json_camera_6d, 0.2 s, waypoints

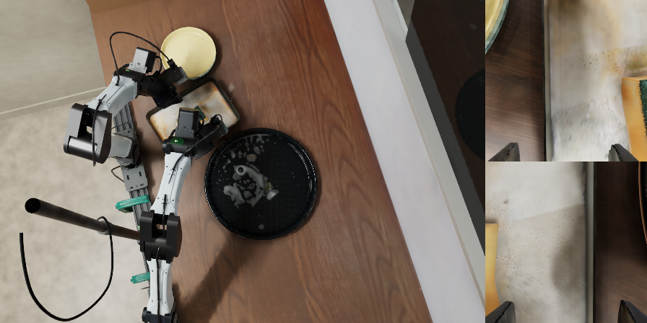R -121 -77 1448, 23 -16 96, 52 85 2, 47. L -214 -214 1471, 52 7 85, 50 78 -37, 45. Camera 1458, 0 -21 -98
{"right": {"position": [-0.121, -0.077, 1.448], "rotation": [0.822, -0.497, -0.279, 0.521, 0.853, 0.016], "gripper": 0.047}, "left": {"position": [-0.214, -0.214, 1.471], "rotation": [0.692, -0.620, -0.370, 0.501, 0.781, -0.372], "gripper": 0.045}}

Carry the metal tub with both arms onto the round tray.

{"right": {"position": [-0.120, -0.052, 1.492], "rotation": [0.825, -0.511, -0.243, 0.520, 0.854, -0.030], "gripper": 0.046}, "left": {"position": [-0.216, -0.200, 1.505], "rotation": [0.685, -0.647, -0.333, 0.527, 0.757, -0.387], "gripper": 0.046}}
